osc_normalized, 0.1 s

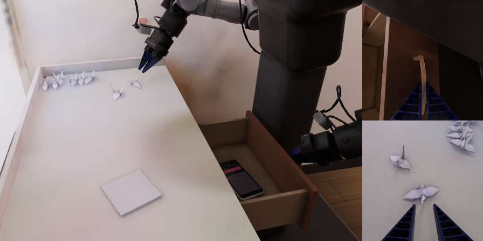R 351 -319 54, 67 18 -72, 25 -97 0, 31. L 7 147 -70, 55 -57 -61, -74 0 -67, 9. Camera 478 771 516, -21 -82 -53, -97 24 0

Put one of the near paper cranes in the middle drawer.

[0.017, 0.010, -0.024, 0.007, -0.002, -0.003, 0.42, 0.000, 0.000, 0.000, 0.000, 0.000, 0.000, 1.00]
